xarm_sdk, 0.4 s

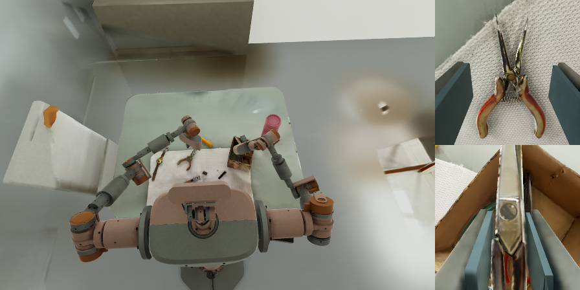R 481 -204 154, 46 16 -87, 34 -94 0, 17. L 526 76 76, 0 0 -100, -61 -79 0, 44. Camera -151 -30 1334, 48 -3 -88, -6 -100 0
right.set_servo_cartesian([480.9, -204.3, 153.7, 179.8, -29.4, 19.9])
right.set_gripper_position(182)
left.set_servo_cartesian([526.1, 76.3, 76.3, -179.8, -0.1, -37.9])
left.set_gripper_position(476)

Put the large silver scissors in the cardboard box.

right.set_servo_cartesian([484.4, -206.7, 93.6, 179.8, -29.5, 18.9])
right.set_gripper_position(0)
left.set_servo_cartesian([527.8, 73.4, 29.1, -179.7, -0.4, -37.7])
left.set_gripper_position(478)
